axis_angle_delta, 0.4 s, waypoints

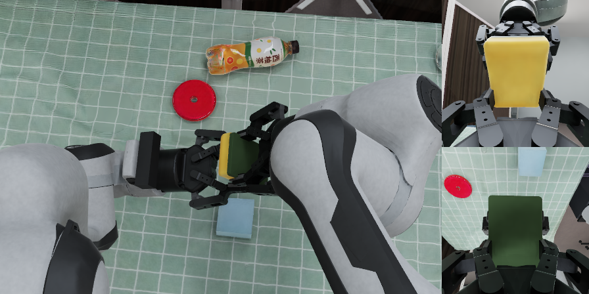R 422 16 314, -3 60 -80, -100 -3 2, 55. L 422 9 269, 6 -92 39, -100 -5 4, 55. Camera 217 26 1088, 27 3 -96, 11 -99 0

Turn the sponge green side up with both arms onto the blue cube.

right position: 1.0 0.1 -0.4; rotation: -0.99 -0.11 0.03 11.4; gripper: 1.5
left position: 1.2 -1.0 0.0; rotation: -0.98 -0.20 -0.05 11.5; gripper: 1.6
